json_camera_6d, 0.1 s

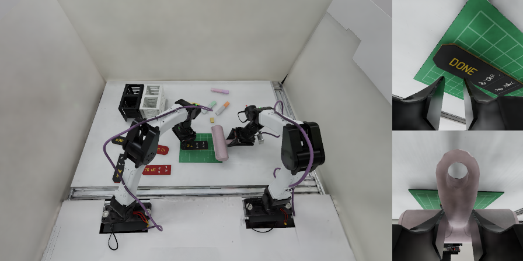R 172 60 900, -34 53 78, 9 84 -53, 29. L -47 72 913, -11 55 83, 82 -42 39, 25. Camera 852, 0 -52 -85
{"right": {"position": [0.172, 0.060, 0.900], "rotation": [0.935, 0.109, 0.338, 0.095, 0.841, -0.532], "gripper": 0.029}, "left": {"position": [-0.047, 0.072, 0.913], "rotation": [-0.560, -0.722, 0.408, 0.822, -0.418, 0.388], "gripper": 0.025}}

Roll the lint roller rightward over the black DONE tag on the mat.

{"right": {"position": [0.130, 0.051, 0.902], "rotation": [0.936, 0.131, 0.326, 0.063, 0.850, -0.523], "gripper": 0.000}, "left": {"position": [-0.061, 0.053, 0.897], "rotation": [-0.877, -0.457, 0.149, 0.464, -0.721, 0.515], "gripper": 0.024}}
